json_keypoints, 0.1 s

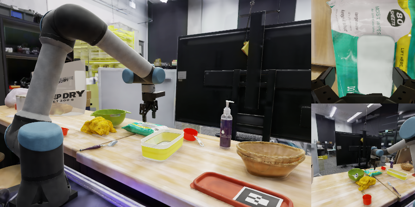R 615 -40 72, 6 -1 -100, -99 11 -7, 85. Camera -390 -574 308, 89 44 -13, 45 -90 2
{"arm": {"points": [606.8, -39.0, 191.5, 666.6, -45.6, 75.2, 562.7, -34.2, 68.3]}}

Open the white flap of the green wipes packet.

{"arm": {"points": [549.4, -33.0, 188.0, 643.5, -43.0, 97.4, 547.3, -32.3, 57.0]}}
